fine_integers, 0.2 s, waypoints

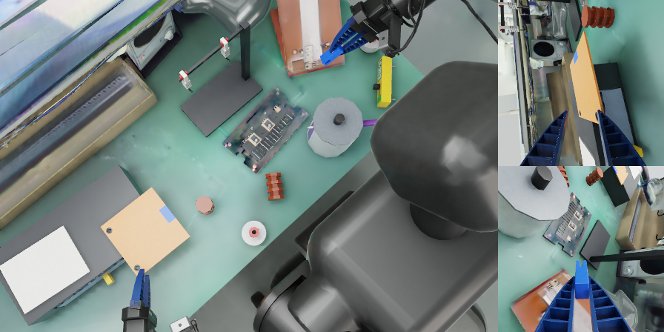R 341 -259 187, 19 74 -65, 61 43 67, 16. L 250 418 129, 74 -59 -34, -29 18 -94, 39. Camera 124 212 1202, 14 -13 -98, -67 -74 0
34148,-25861,18698,-10194,-25584,-12653,1571,25031,41794,12871,-10072,19983,-14304,3918

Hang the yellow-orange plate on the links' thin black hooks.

34177,-25856,18672,-10215,-25584,-12645,0,25367,41569,11643,-9236,19886,-14774,3822
